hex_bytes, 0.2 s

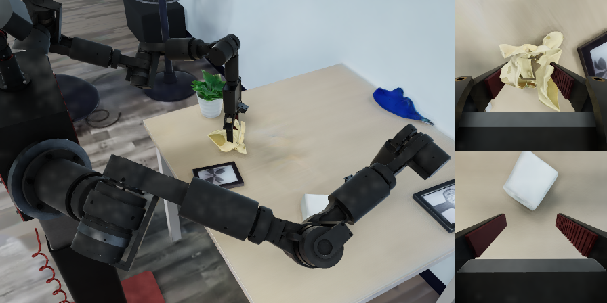R 327 880 730, -12 97 22, 87 0 49, 86. L 21 934 1161, 2 100 0, -27 1 -96, 67. Camera 985, 0 66 75, 100 0 0

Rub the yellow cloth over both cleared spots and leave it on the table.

8008008008008008000008286977EE804803800536
